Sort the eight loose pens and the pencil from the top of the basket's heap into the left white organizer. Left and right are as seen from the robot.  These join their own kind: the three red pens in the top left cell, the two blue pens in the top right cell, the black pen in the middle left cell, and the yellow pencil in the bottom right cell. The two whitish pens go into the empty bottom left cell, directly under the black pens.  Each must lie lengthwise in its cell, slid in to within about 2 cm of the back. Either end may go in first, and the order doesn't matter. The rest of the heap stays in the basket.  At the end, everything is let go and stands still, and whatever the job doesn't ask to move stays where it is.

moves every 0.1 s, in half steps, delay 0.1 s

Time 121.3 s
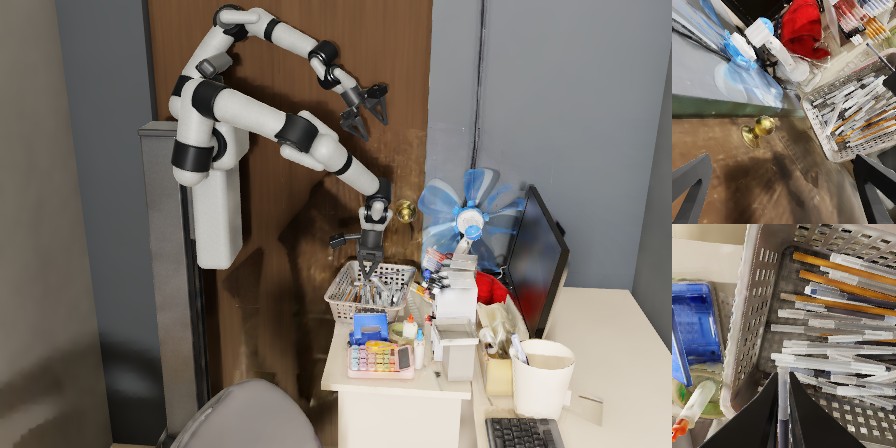C519 R521691680489599500503501600006e479584641 L529602725556583493440534428089e428532753

R542502482502534500500
R564502477502526502500
R549506483500516502500
R540510494500506504500
R550510499503498506500
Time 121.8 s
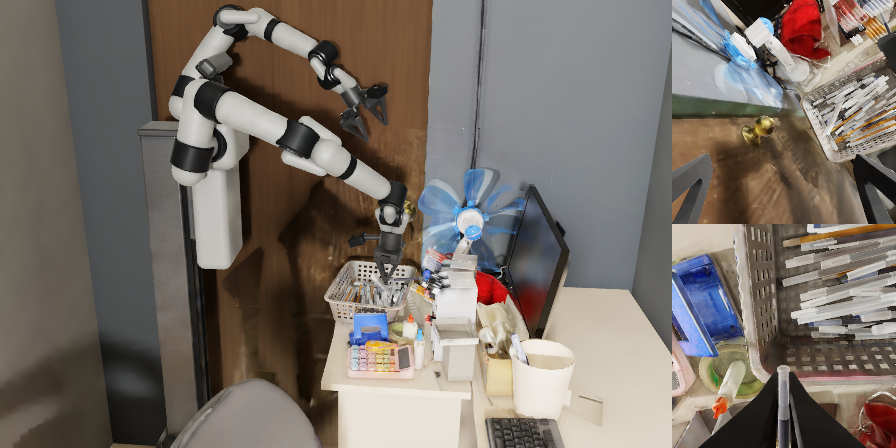C519 R534690674490599503527500596006e480588642 L529602725556583493440534428089e428532753

R569510487500498504500
R539514490
R512504519500496496500
R489500515497496490500
R498472504494500477500
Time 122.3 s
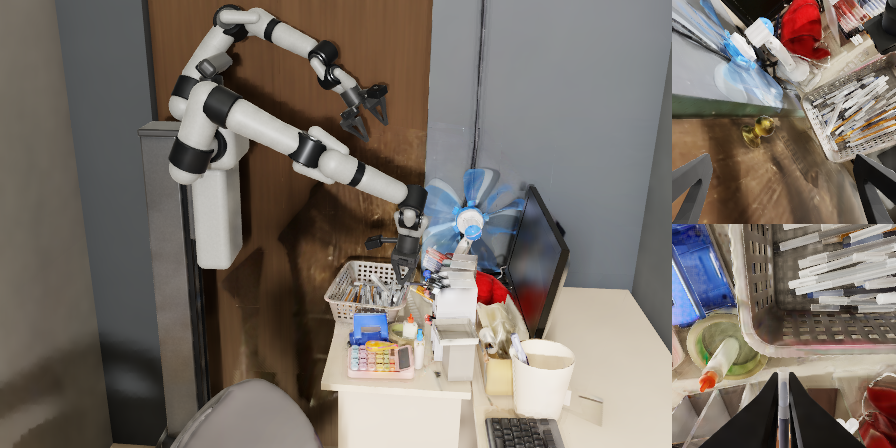C519 R543691673489599503525500597006e484594654 L529602725556583493440534428089e428532753

R507454489493504467500
R510448479490504463500
R511452487490502463500
R508456495490500465500
R506460495492500465500
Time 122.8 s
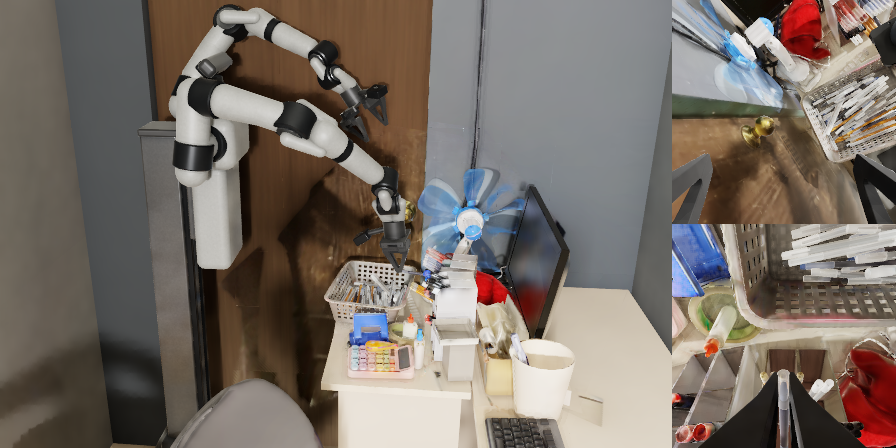C519 R543683674516599495526500597006e477577644 L529602725556583493440534428089e428532753

R507460493492500463500e472454483
R509462491490500463500
R509462493488500463500
R509462493488498463500
R510464495490498465500
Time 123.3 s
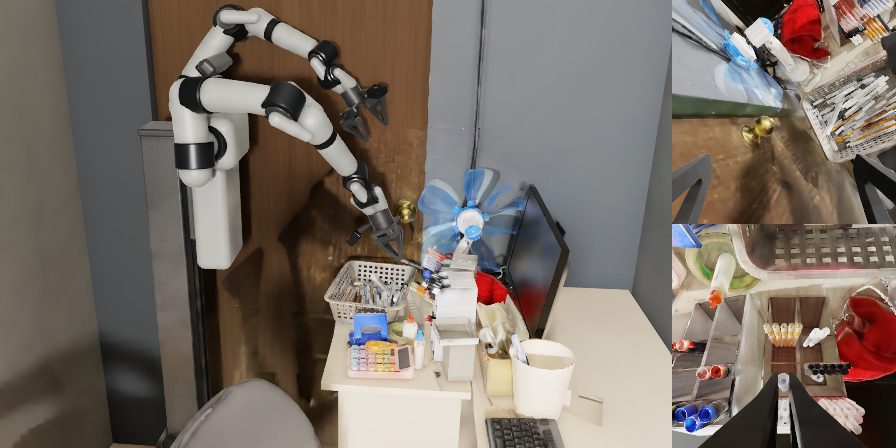C519 R543674673546588488527500596006e472567641 L529602725556583493440534428089e428532753

R508478495494500479500e493494491
R506490497497498492500e497502488
R506496497
hold
hold
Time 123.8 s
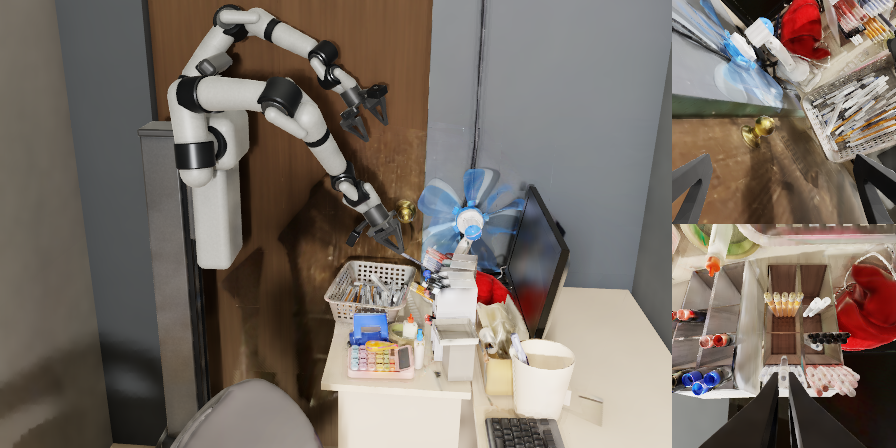C519 R544670673556581485526500597006e470564641 L529602725556583493440534428089e428532753

hold
hold
hold
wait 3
R481502506
R461502512500502498500
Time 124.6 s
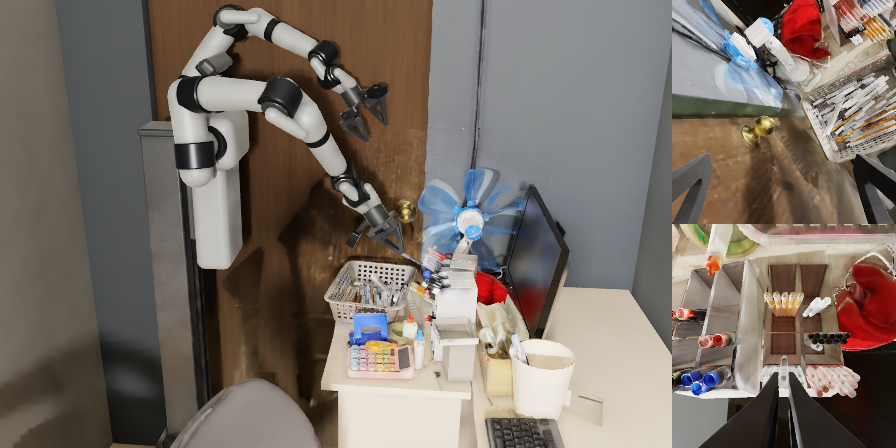C519 R544670673557581485526500597006e469564640 L529602725556583493440534428089e428532753

R440482518
R431458515498502502500
R433442513e453452477
R435442511500504500500e451456475
R466426499502502502500
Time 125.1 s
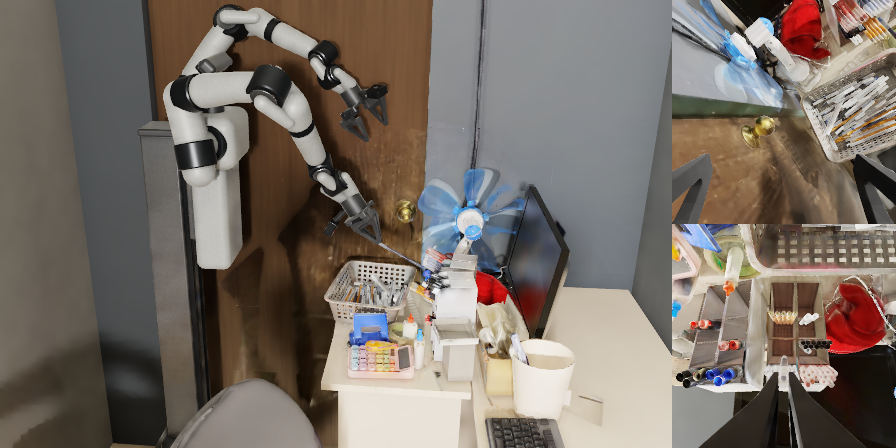C519 R528663678555582485526501597006e463557638 L529602725556583493440534428089e428532753

R499406488500502502500
R538438478500504500500
R546490479500502504500
R538520480501502508500
R522520498503500506500
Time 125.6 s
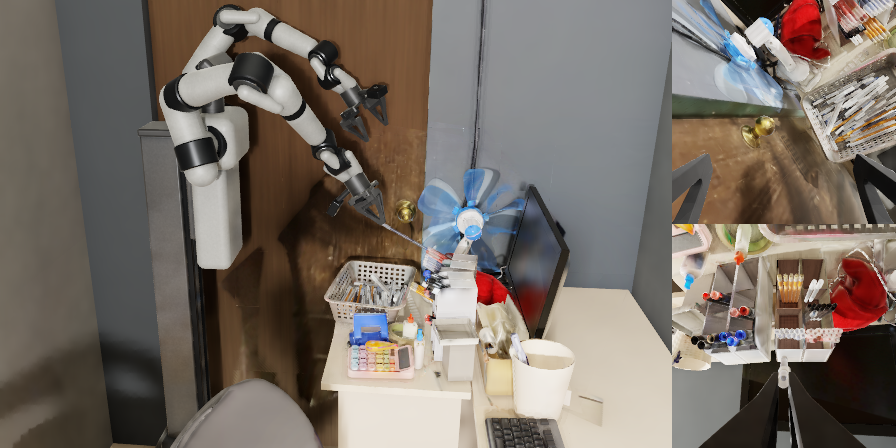C519 R532651673554583484527501596006e456551635 L529602725556583493440534428089e428532753

R521512506
R516516502
R514514501502498504500
R510510503
R511506505
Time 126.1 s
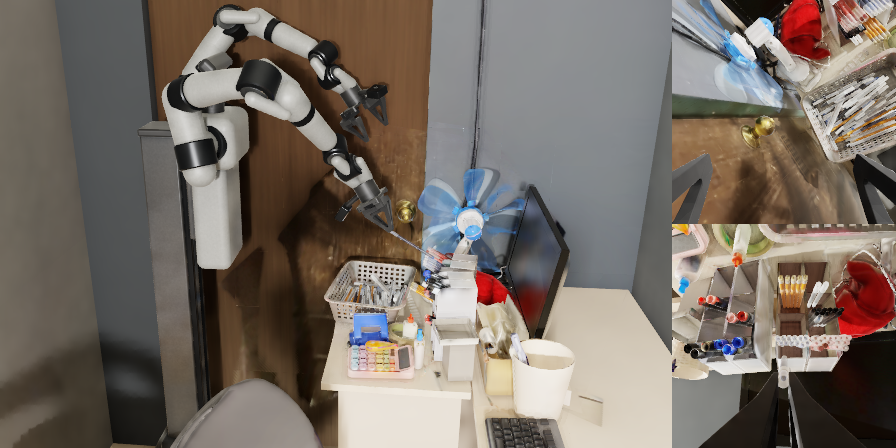C519 R537654672551585485528500596006e459554635 L529602725556583493440534428089e428532753

R509508505
R507508507
R507506505
R507506505
R507504505
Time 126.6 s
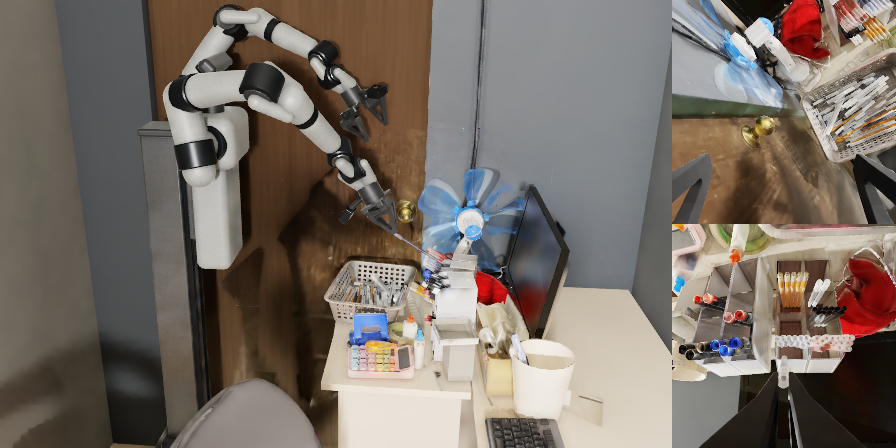C519 R539656672551585485528500596006e461555635 L529602725556583493440534428089e428532753

R503502506
R499500508
R499500508
R499500508
R499500508
R499500506
hold
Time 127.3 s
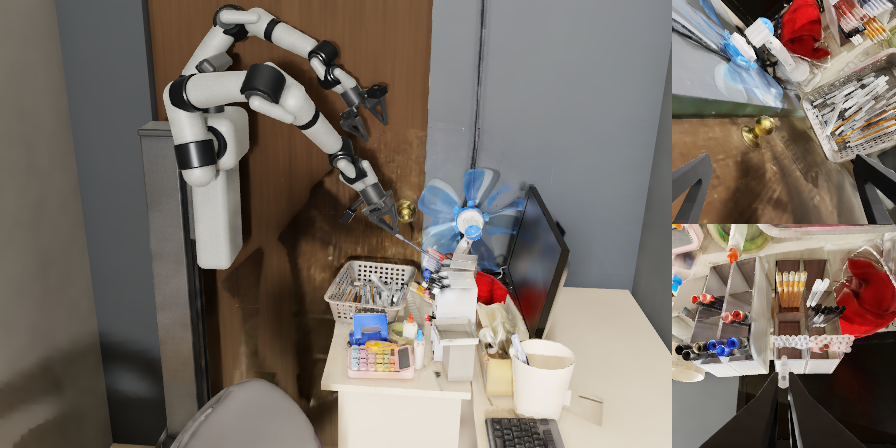C519 R540656672551585486527500596006e462556635 L529602725556583493440534428089e428532753

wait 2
R508510499500500502500
R516520500500498504500
R526524495
R527524491
R531520491
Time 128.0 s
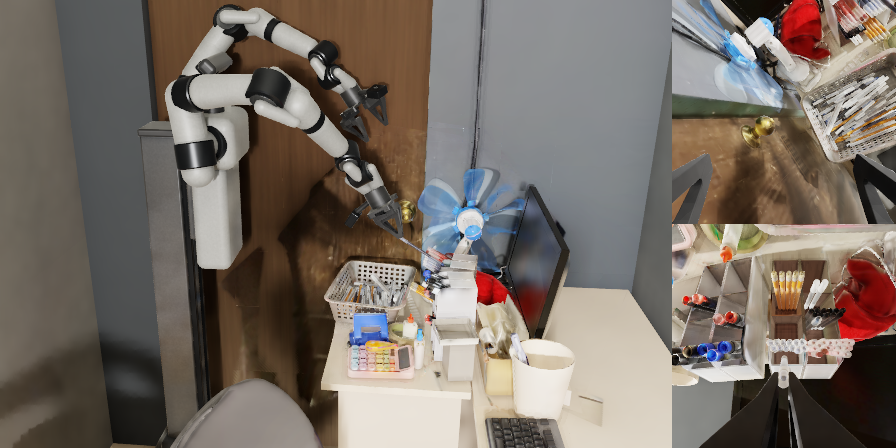C519 R544659672550585486526500597006e465559636 L529602725556583493440534428089e428532753

R529520493
R529520493
R529522493
R529522491
R529522491
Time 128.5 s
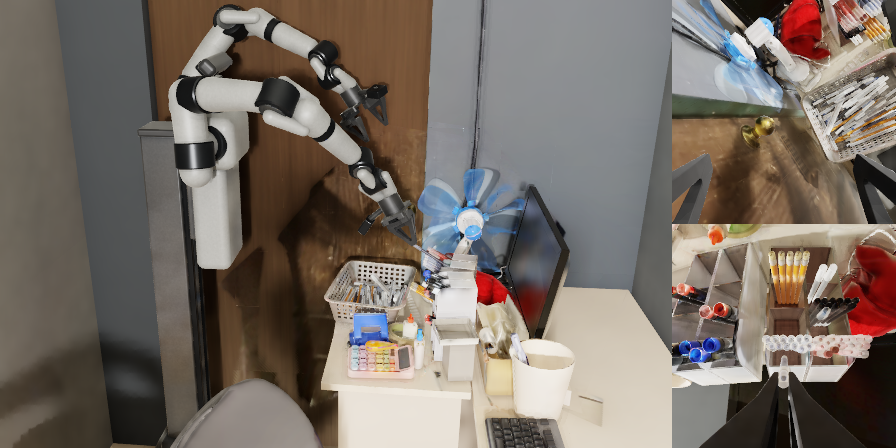C519 R552663669550585486526500597006e469564637 L529602725556583493440534428089e428532753

R516516496500500502514
R504508500500500502509
hold
R498502502
R498504500
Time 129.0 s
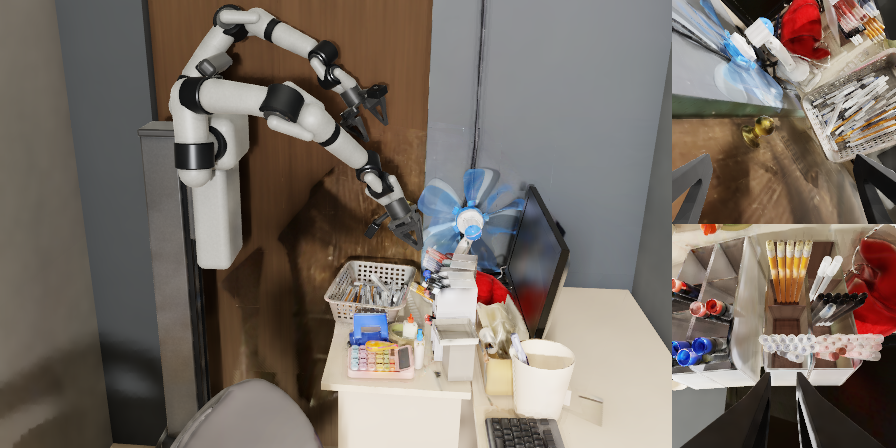C519 R556665669550586487526500597016e471567638 L529602725556583493440534428089e428532753

R496504500
R467480507
R437458514
R456462506
R494480484
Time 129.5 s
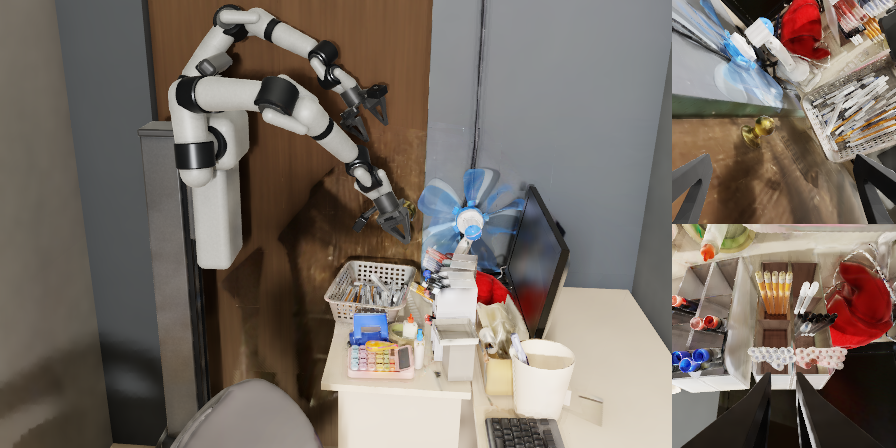C519 R547661674549587489522499597016e468563638 L529602725556583493440534428089e428532753

R504496479
R499502488
R499502488
R499502488
R499500492
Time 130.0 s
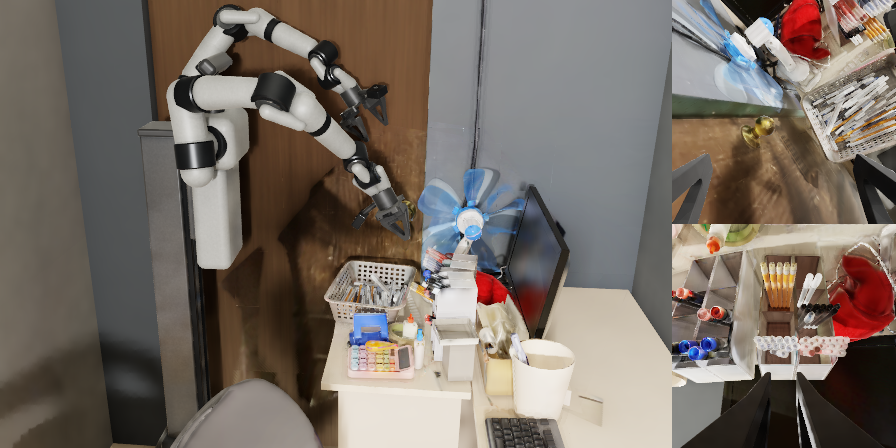C519 R547660673550586488524500597016e467561637 L529602725556583493440534428089e428532753

R500500496
hold
hold
R486512505497486506500
R475524513495470511500
R470532519493462511500
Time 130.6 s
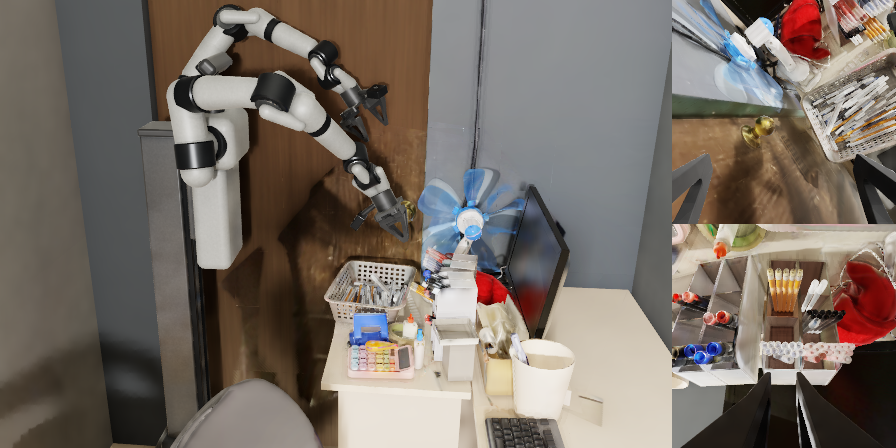C519 R545662672548587489520502598016e467561637 L529602725556583493440534428089e428532753

R472528521493462509500
R471530527493460511500
R470530525493462511500
R470530525493462511500
R468532523493462511500
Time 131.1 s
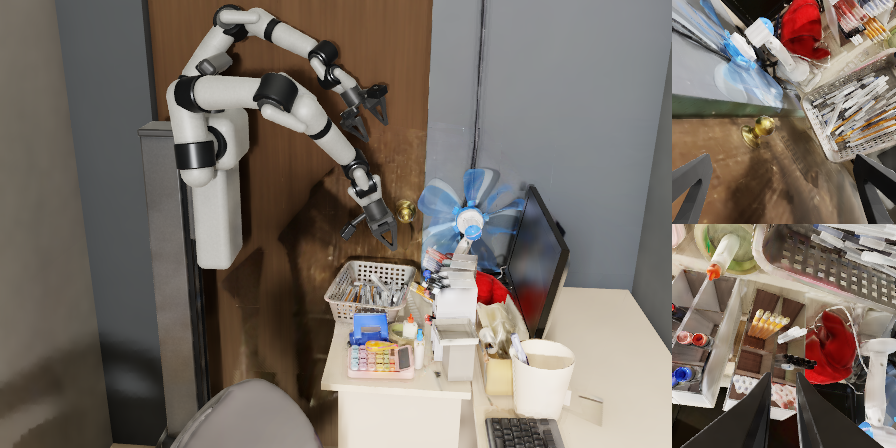C519 R538669675542591497488509599016e468562639 L529602725556583493440534428089e428532753

R468534523495462511505
R466534524493462513505
R466534524493460513505
R466532526493460511500e515520507
R464534522493462513500e515522505
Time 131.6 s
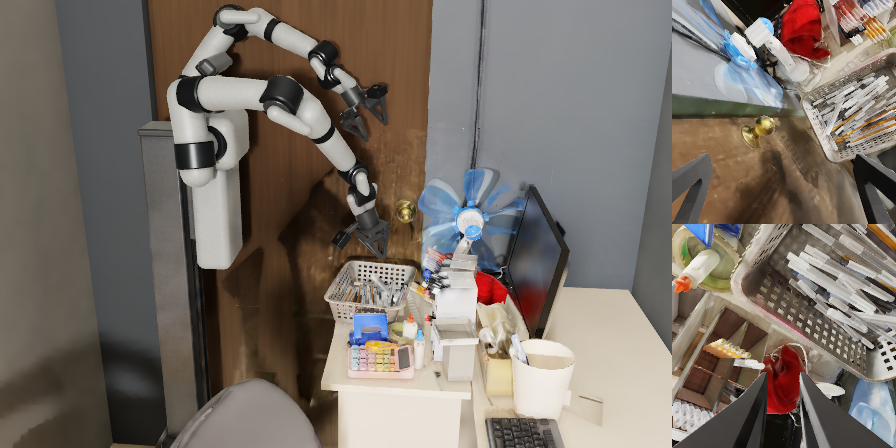C519 R531677679534594503456513589020e471564643 L529602725556583493440534428089e428532753

R464534526495464513500
R466532526493462513500
R464532524493462513500
R464534522493462513500
R464534522493462513500e515528511
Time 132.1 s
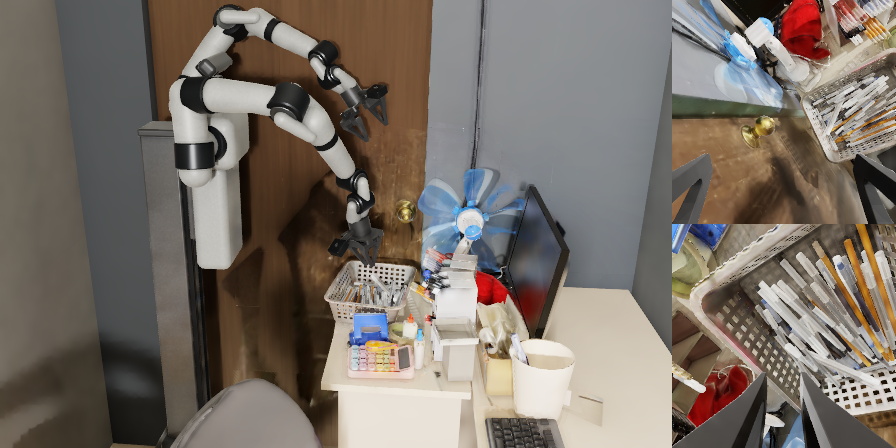C519 R523684684523597506429512570021e474569647 L529602725556583493440534428089e428532753

R464534522491462513505e515530511
R464534524493462513505
R468536523493462513500
R468540519493462513500
R472550517493462513500e518548514
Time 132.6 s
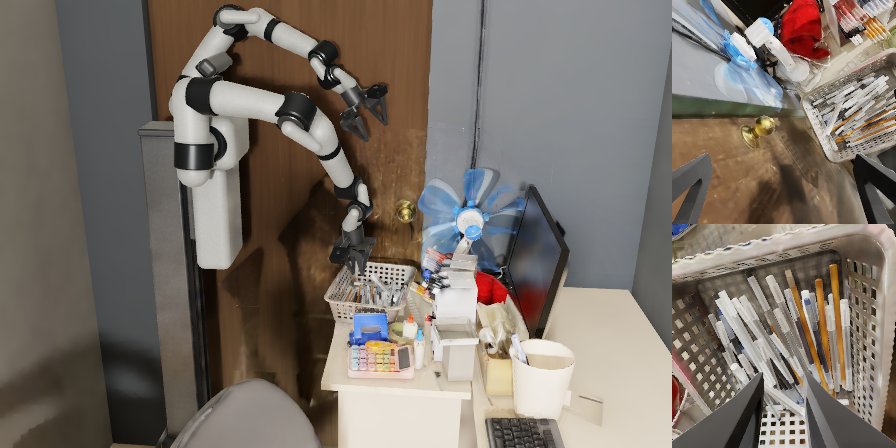C519 R515693688511599505410508543025e478575651 L529602725556583493440534428089e428532753

R476552517493464511500e517554510
R481536512497480508500
R487528511497486506500
R496528502496486504500
R496530502497486506500e506538499
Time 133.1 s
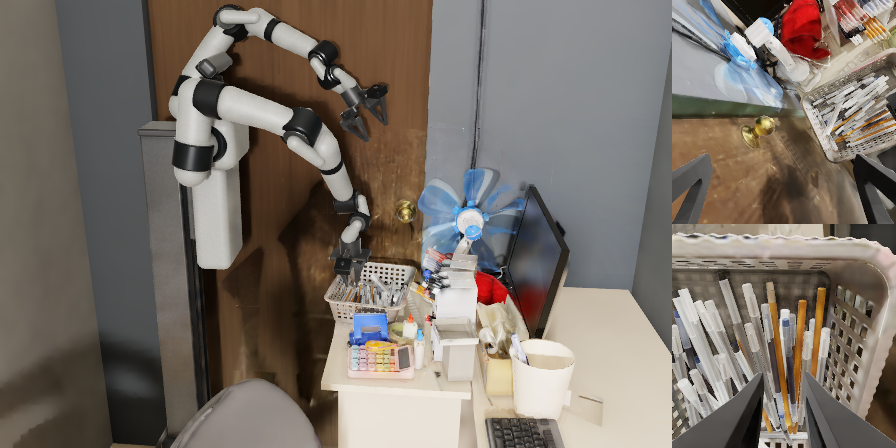C519 R512702689504600502403504523025e481584654 L529602725556583493440534428089e428532753

R491526507499488506500e505536493
R495520509500492504500
R496516502498494504500
R500512500
R495512507500494502500
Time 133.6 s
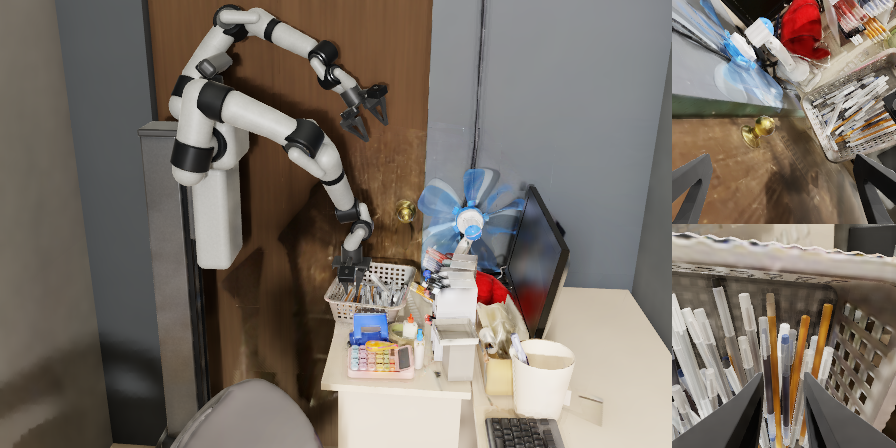C519 R512708689501600500401501516025e482590654 L529602725556583493440534428089e428532753

R494512505500492502500
R496510504498492502500
R498508504498494502500
R497506506
R496504502
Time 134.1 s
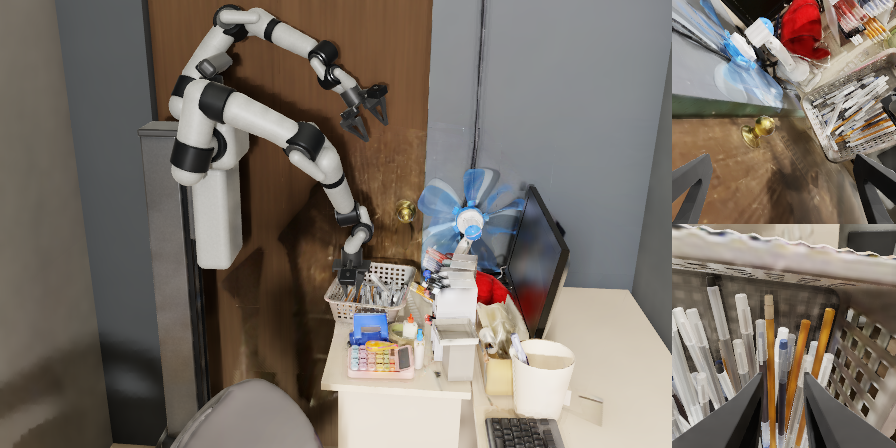C519 R512710689501600500401501512025e482592656 L529602725556583493440534428089e428532753

R496500504
R498500504
R498500504
R498500504
hold
hold
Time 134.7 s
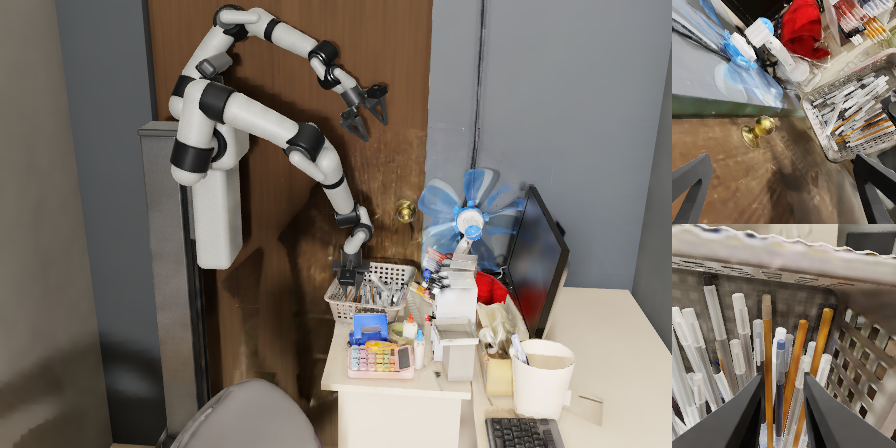C519 R511710690500600499401500512025e482593656 L529602725556583493440534428089e428532753

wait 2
R500508504500502500500
R501516506
R499520508502504500495
R501520508502506500495
R502512504500504500495
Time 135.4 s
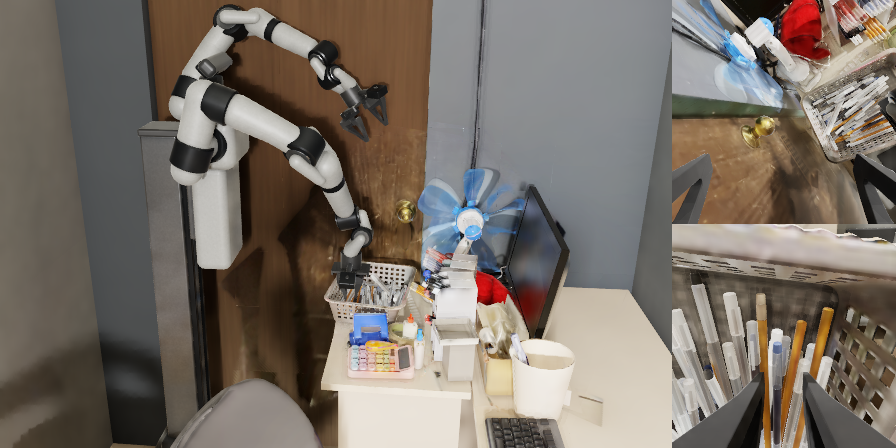C519 R511714690499600500401499513022e482596657 L529602725556583493440534428089e428532753

R503510506
R502510504
R502512502
R502506500
R500506502
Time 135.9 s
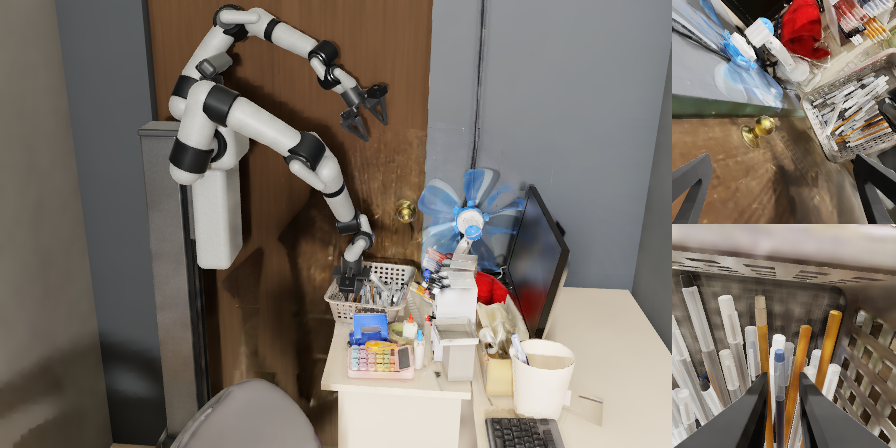C519 R511716691499600500401499514019e482599657 L529602725556583493440534428089e428532753

R500508502
R500510502
R500510500
R500506500
hold
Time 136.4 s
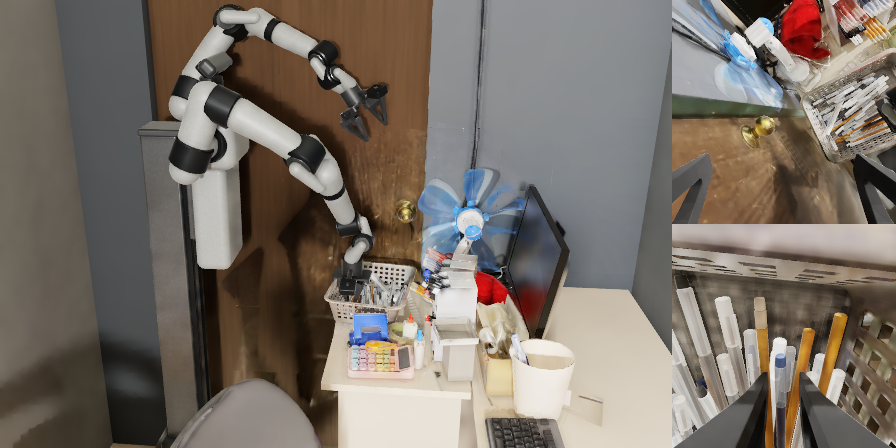C519 R511718691499600500401499515019e482600658 L529602725556583493440534428089e428532753

hold
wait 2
R502500498500500498495
R502500498500500500495
R502500498500500500495
R502500498500500500495
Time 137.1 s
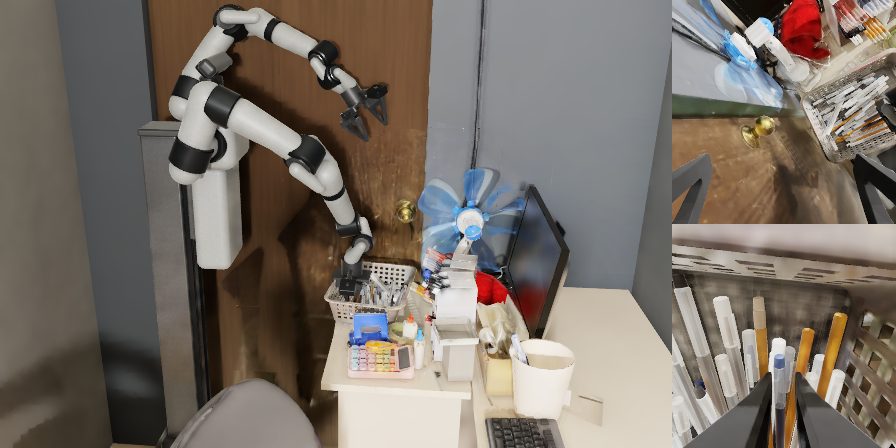C519 R512718691499600500401500515014e482601658 L529602725556583493440534428089e428532753

R500500500500500500495
hold
hold
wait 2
R500504500
R500506500
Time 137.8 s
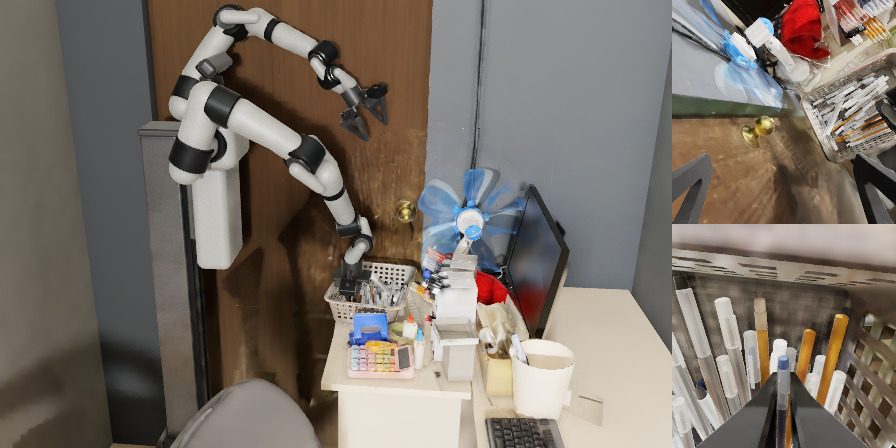C519 R512718691500600500401500515008e482601658 L529602725556583493440534428089e428532753

R500506502
R498502504
R498500504
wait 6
R500502500
R500504500
R500504500500500500495
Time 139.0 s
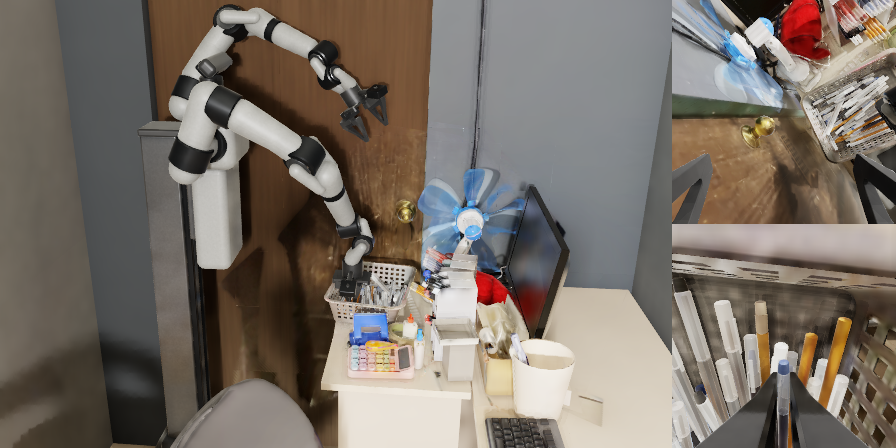C519 R512719691500600500401500515008e482601658 L529602725556583493440534428089e428532753

R500504500500500500495
R500502500500500498495
R500502500500500498495
R502502500500500498495
R502496498500500498509
R504490498
R502486498
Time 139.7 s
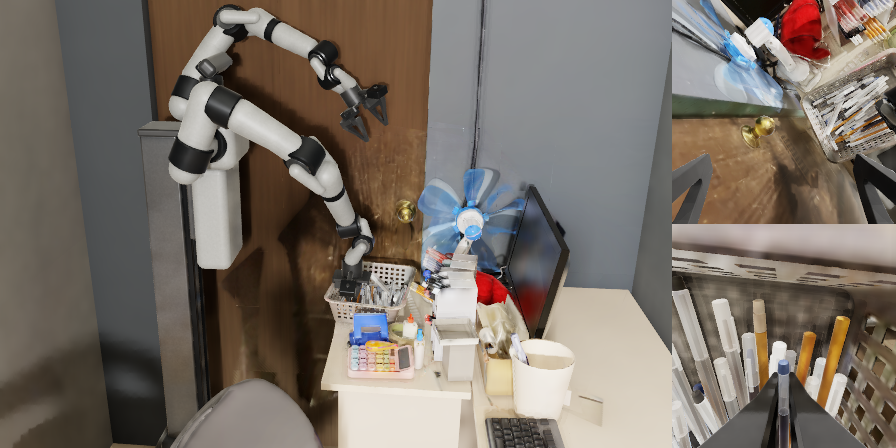C519 R511719692499600500401499514006e482601658 L529602725556583493440534428089e428532753

R506484497
R508488495
R507494491
R503496494
R504496496
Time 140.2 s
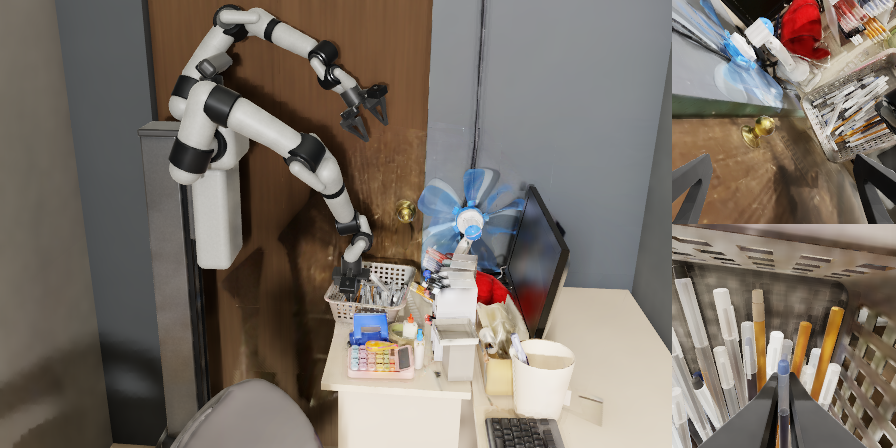C519 R511717692499600500401499512007e482600658 L529602725556583493440534428089e428532753

R506496495
R506496495
R504498498
hold
hold
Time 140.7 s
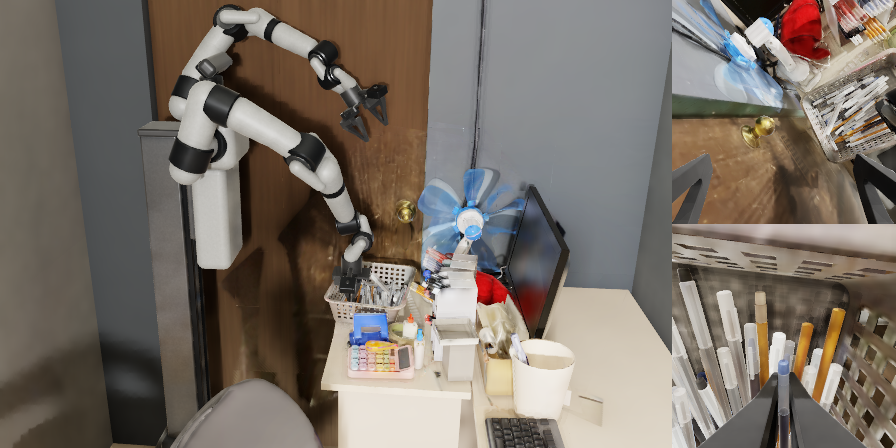C519 R511717692500600500401500513007e482598658 L529602725556583493440534428089e428532753

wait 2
R502486500
R502472498
R506428495498516500500
R507394491498534500500
R519402486498540498500
R520428476496540500500
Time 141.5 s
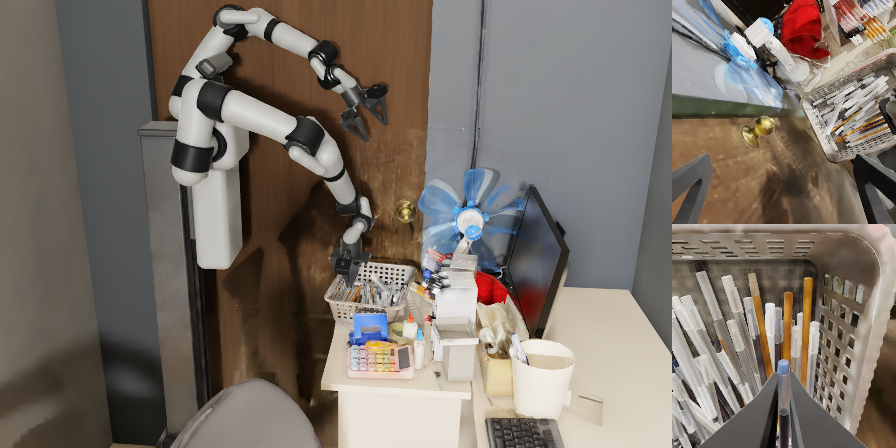C519 R511702693498600501404498528007e482589654 L529602725556583493440534428089e428532753

R510458479496540502500
R506470483498538502500
R509478487498538502500
R510482483496540502500
R511488485498540502500
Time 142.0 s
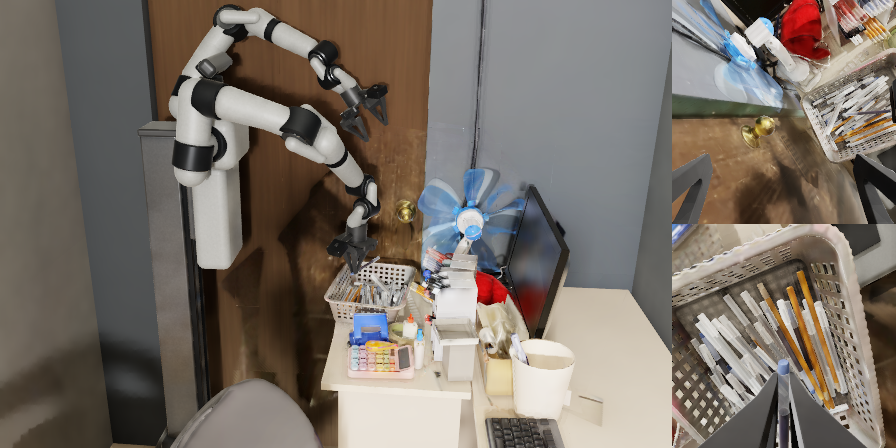C519 R513691690496600500420497560007e480582649 L529602725556583493440534428089e428532753

R512490483498540500500
R512492481498542500500
R512492483498542502500
R516492484498540502500
R515494484498540500500
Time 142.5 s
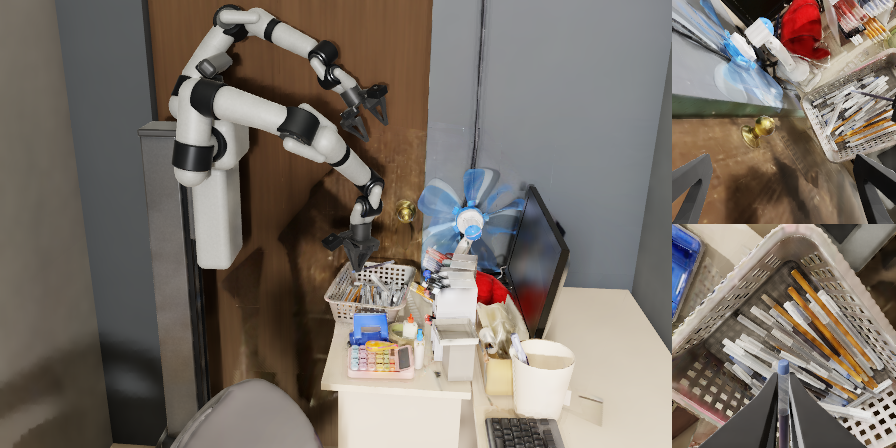C519 R515689686494600500447497585007e479581646 L529602725556583493440534428089e428532753

R515496486498540500500
R515496484498540500500
R516496482498542500500
R516496480498542502500
R518498478496540502500
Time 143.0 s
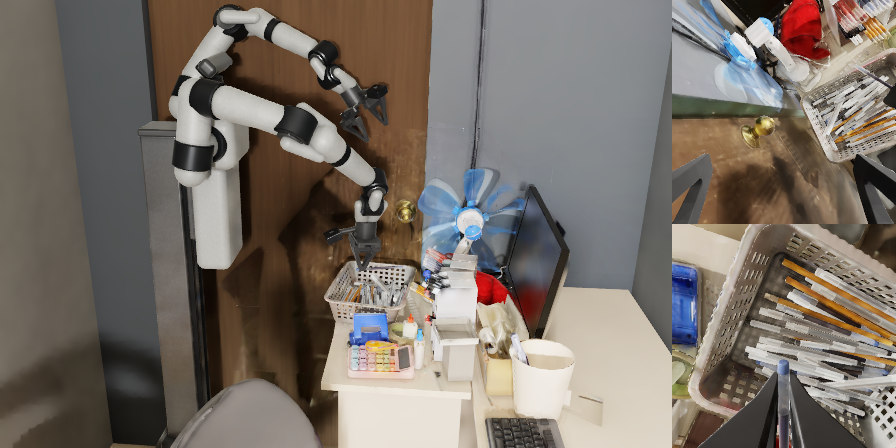C519 R518687685493600502478497597007e478580643 L529602725556583493440534428089e428532753

R520500478496540500500
R522500478496540500500
R526500475496542502500
R545500471498534502500
R563502471500524502500
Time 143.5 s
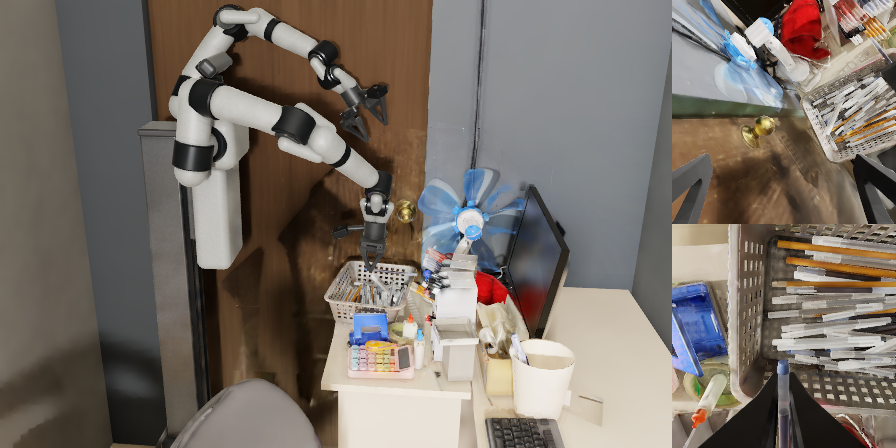C519 R525686680492600502517499599007e477580641 L529602725556583493440534428089e428532753

R550506481500516502500
R543510492500506502500
R550510497
R567510485
R543512488
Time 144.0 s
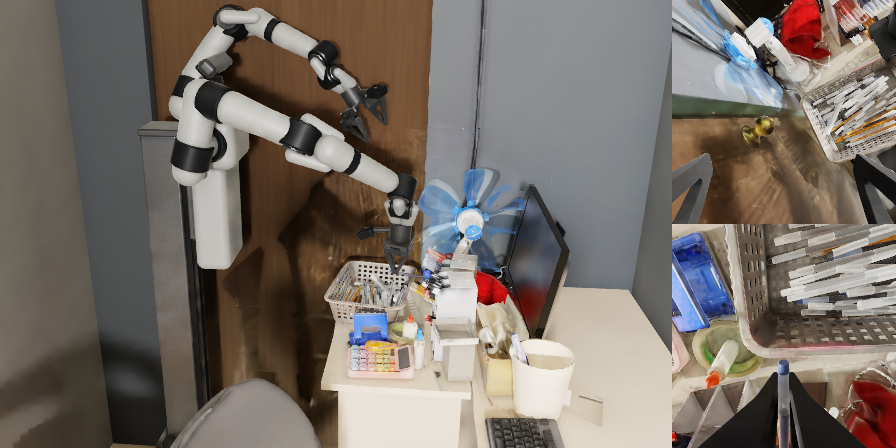C519 R542685673492600504528499596007e481586645 L529602725556583493440534428089e428532753

R508498503495498488500
R495476511491496473500
R502454504490498463500
R516446484490502457500
R508458483488502459500
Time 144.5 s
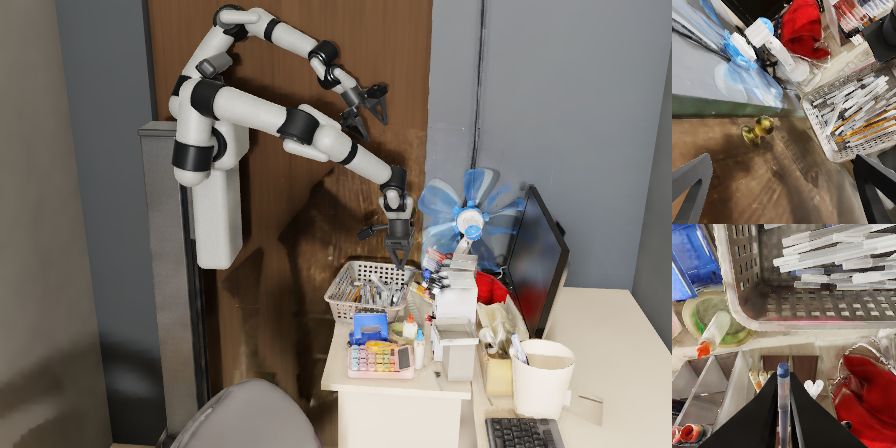C519 R544681675511599498526500597007e479580645 L529602725556583493440534428089e428532753

R503466492488500459500
R506468495490498459500
R506470495490498461500
R507470493488500459500
R504472498488498459500
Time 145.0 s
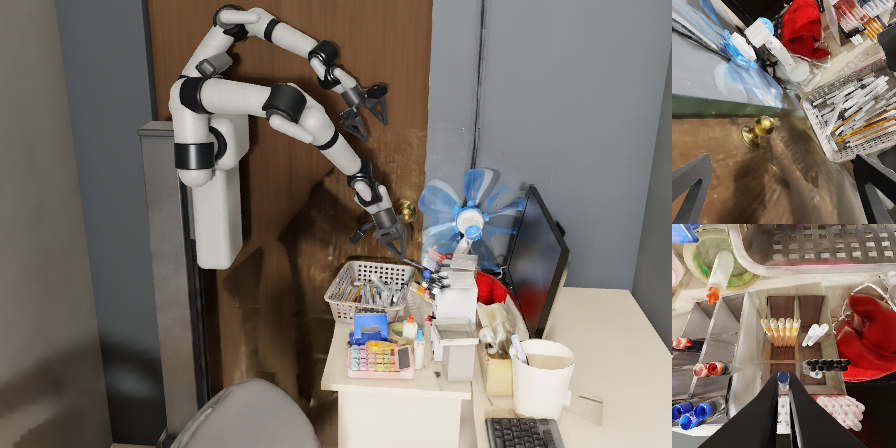C519 R545673673544589488527500596006e472568641 L529602725556583493440534428089e428532753

R502486498494498477500
R502496500497498494500
R504498500
R504498500
R504498500
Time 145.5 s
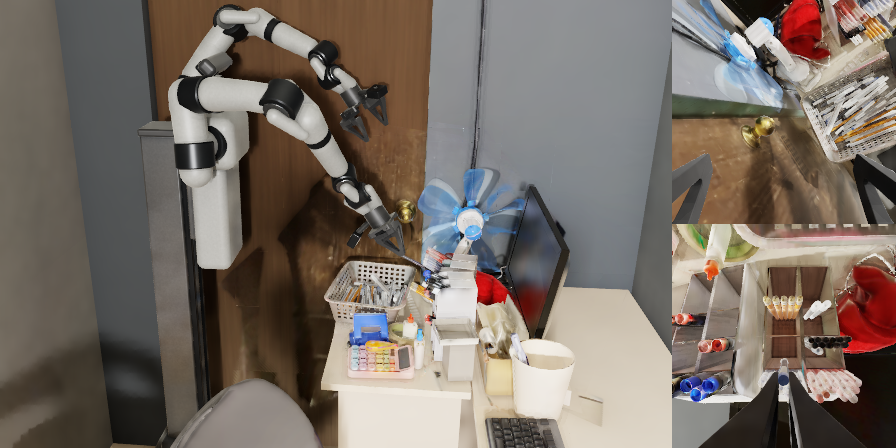C519 R545671673556582484527500596006e471565641 L529602725556583493440534428089e428532753

hold
hold
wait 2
R481500506
R461500510502498502500
R437480514
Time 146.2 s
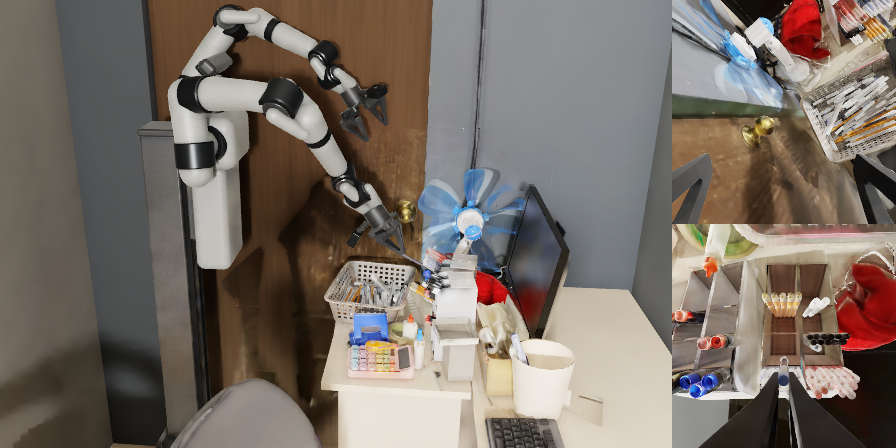C519 R543671674556581485526500597006e470564641 L529602725556583493440534428089e428532753

R431460509500502504500
R433446511
R433446513e453458477
R468428519500504502500e456462478
R507408525502502504500
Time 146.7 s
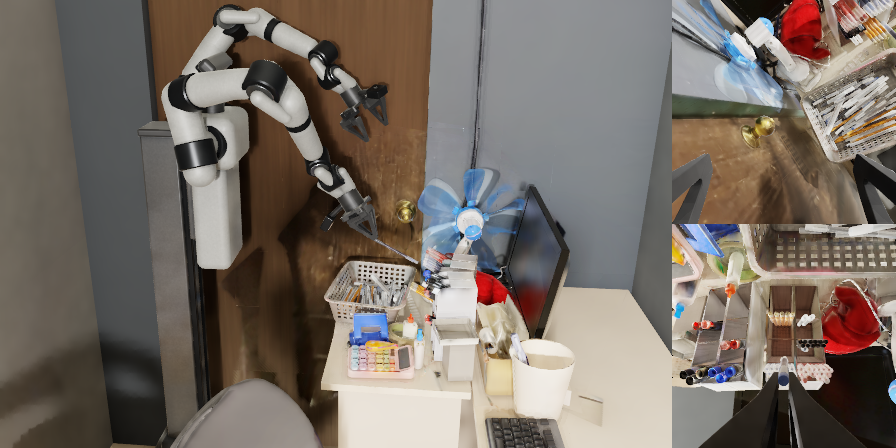C519 R526661679553583486525501597006e462555638 L529602725556583493440534428089e428532753

R545440508502502502500
R549494485500504504500
R534530476501504508500
R519526494503500508500
R518518502
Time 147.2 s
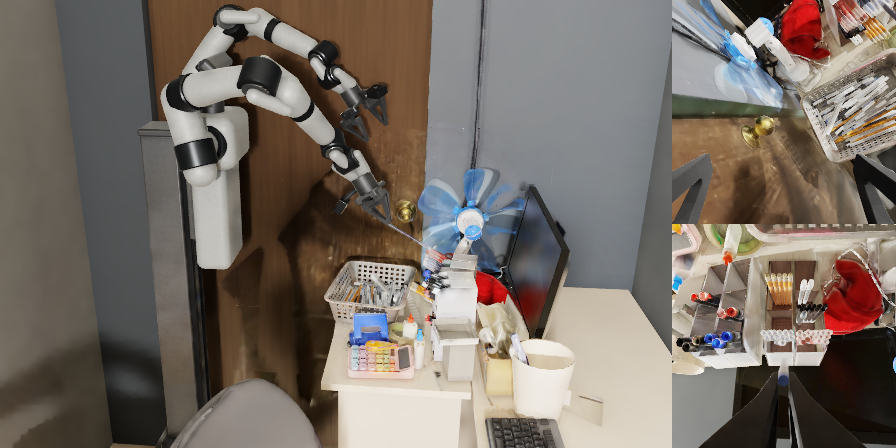C519 R536652678551584485527501596006e460553637 L529602725556583493440534428089e428532753

R519514504
R514516501
R510514503
R509512505
R507510505502498504500
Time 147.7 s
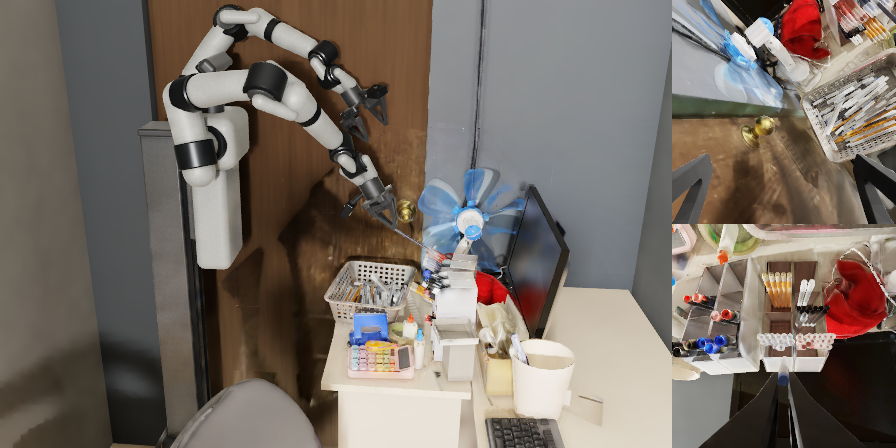C519 R540654677550585485528501596006e463556637 L529602725556583493440534428089e428532753

R505510506
R506508503
R506510503
R505508506
R501506506
